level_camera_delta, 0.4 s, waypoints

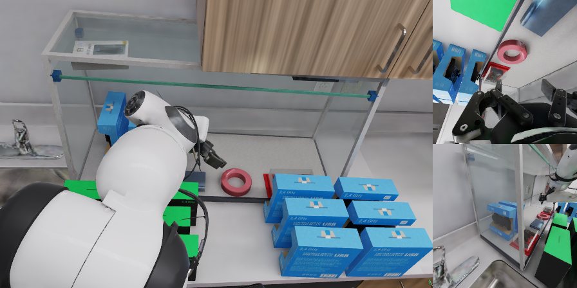R 72 737 678, 61 75 26, -46 7 89, 74. Camera 923, 7 71 70, 100 -10 0

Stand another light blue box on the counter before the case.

R401488522500449509499
